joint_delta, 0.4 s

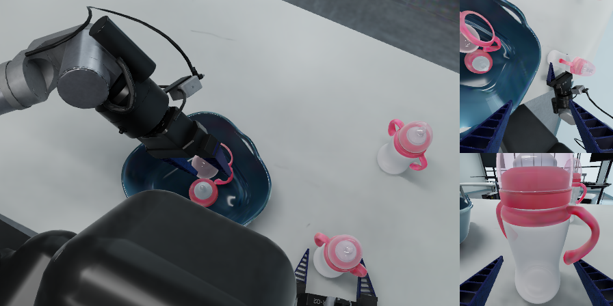R joints 17 -43 48 -96 122 45 56, 276 -197 49, 96 27 -13, 27 -96 0, 102. L joints -33 62 -25 -121 96 71 34, 289 72 213, -1 -67 -74, 14 -74 66, 81. Camera 90 -62 1037, 28 14 -95, 44 -90 0

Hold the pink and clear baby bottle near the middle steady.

R497502500501500500502427 L500500500500500500500499
